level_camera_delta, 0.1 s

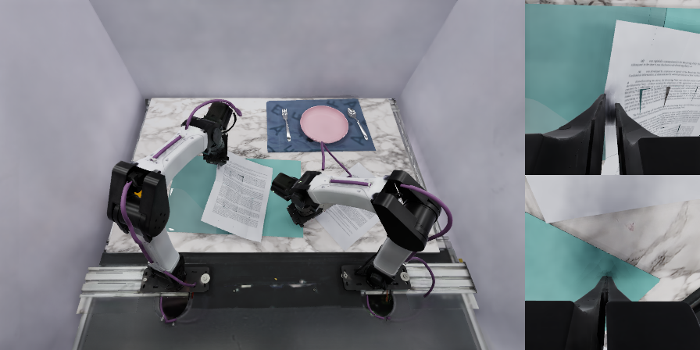R 122 832 295, 20 97 12, 48 1 -88, 0. L -148 738 472, -4 92 40, 100 5 0, 8. Camera 852, 0 87 49, 100 0 0

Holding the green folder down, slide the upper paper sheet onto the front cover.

R506511497499502498500 L475499501499504496492
